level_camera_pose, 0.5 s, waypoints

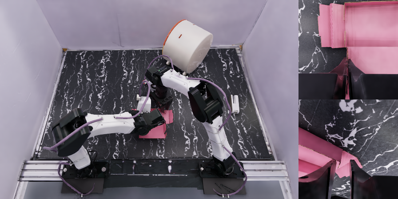R 68 939 504, -4 100 -3, 79 5 62, 24. L -50 909 407, -7 74 67, 99 11 -1, 1. Camera 966, -1 86 51, 100 1 0
R517735376496600497579505562024 L487727352493574567599511499001

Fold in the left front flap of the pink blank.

R518734376498600497580503560025 L487727352493574567599511499000
